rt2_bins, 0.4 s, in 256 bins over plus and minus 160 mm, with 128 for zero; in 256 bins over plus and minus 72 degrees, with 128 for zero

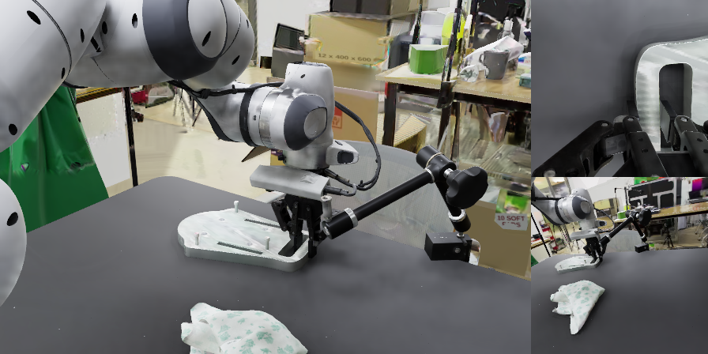R 728 167 21, -2 -2 -100, -15 99 -2, 22. Camera -78 -411 566, 71 60 -38, 64 -77 0

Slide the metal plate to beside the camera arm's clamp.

0 130 130 127 128 128 112 255
